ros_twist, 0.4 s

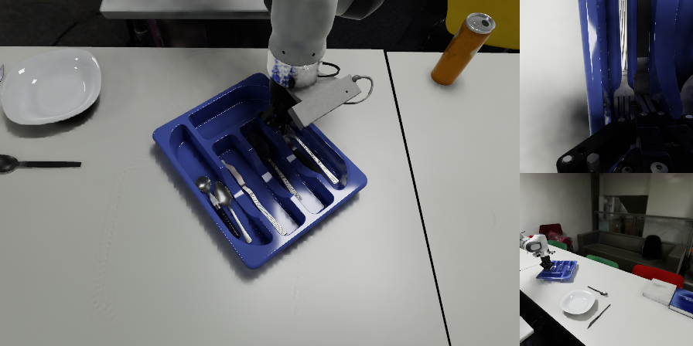R 539 163 28, 3 -4 -100, 59 -80 5, 0. Camera 937 108 610, -45 1 -89, 1 100 1

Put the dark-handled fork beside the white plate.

twist: {linear: {x: -0.001, y: 0.000, z: -0.018}, angular: {x: 0.00, y: 0.00, z: 0.00}}
gripper: {position: 0.000}
